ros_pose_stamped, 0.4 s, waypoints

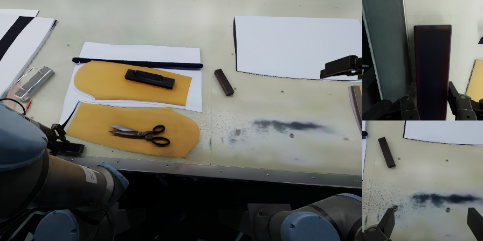R 373 -391 404, 44 -1 -90, -2 -100 0, 87. L 296 512 24, -1 -9 -100, 99 -12 0, 39. Camera 74 7 759, 43 0 -90, 1 -100 0
right_pose: {position: {x: 0.3731, y: -0.3906, z: 0.4038}, orientation: {x: 0.974, y: -0.010, z: 0.228, w: 0.003}}
right_gripper: {position: 0.0873}
left_pose: {position: {x: 0.2956, y: 0.5121, z: 0.0236}, orientation: {x: 0.746, y: 0.664, z: -0.035, w: 0.030}}
left_gripper: {position: 0.0393}

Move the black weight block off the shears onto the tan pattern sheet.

left_pose: {position: {x: 0.2956, y: 0.5131, z: 0.0260}, orientation: {x: 0.746, y: 0.664, z: -0.035, w: 0.030}}
left_gripper: {position: 0.0740}
